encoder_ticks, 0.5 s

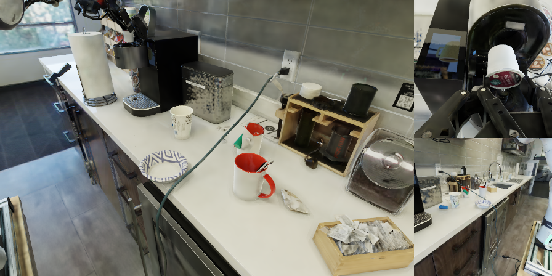R joints 22 29 29 -69 -38 122 45, 653 492 362, 55 11 -83, -17 98 1, 44. Camera 239 -579 513, 53 66 -53, 79 -62 2
2293,2373,2375,1263,1612,3432,2565,44

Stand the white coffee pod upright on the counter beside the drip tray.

2152,2211,2391,1058,1737,3510,2451,4
